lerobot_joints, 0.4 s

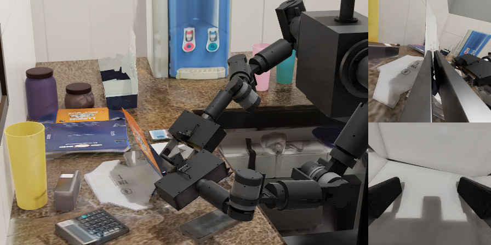R joints 161 -115 -1 52 25 -56 -115, 539 109 29, 69 37 -62, 48 -88 1, 86. L joints -126 -81 80 -64 -90 79 59, 586 273 120, 41 -91 2, -86 -38 33, 2. Camera 801 1649 796, -18 -91 -38, -98 19 0
{"right_j1.pos": 160.7, "right_j2.pos": -115.1, "right_j3.pos": -0.8, "right_j4.pos": 51.8, "right_j5.pos": 25.3, "right_j6.pos": -55.7, "right_j7.pos": -114.8, "right_grip.pos": 100, "left_j1.pos": -125.6, "left_j2.pos": -80.5, "left_j3.pos": 79.6, "left_j4.pos": -64.5, "left_j5.pos": -90.1, "left_j6.pos": 79.0, "left_j7.pos": 59.4, "left_grip.pos": 2}

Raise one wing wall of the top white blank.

{"right_j1.pos": 161.9, "right_j2.pos": -114.9, "right_j3.pos": -2.0, "right_j4.pos": 51.8, "right_j5.pos": 27.7, "right_j6.pos": -55.8, "right_j7.pos": -113.7, "right_grip.pos": 100, "left_j1.pos": -132.2, "left_j2.pos": -79.3, "left_j3.pos": 79.5, "left_j4.pos": -48.9, "left_j5.pos": -95.5, "left_j6.pos": 89.4, "left_j7.pos": 84.7, "left_grip.pos": 0}
